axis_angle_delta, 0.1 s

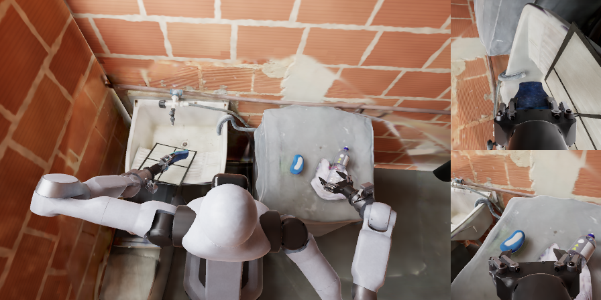R 296 -453 158, 77 30 -56, 36 -93 -1, 90. L 404 274 43, 72 -56 -42, -24 36 -90, 56. Camera -155 10 1220, 46 1 -89, 5 -100 1

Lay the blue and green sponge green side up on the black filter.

left position: -0.6 1.0 -0.5; rotation: 0.85 -0.46 -0.25 21.1; gripper: 5.1
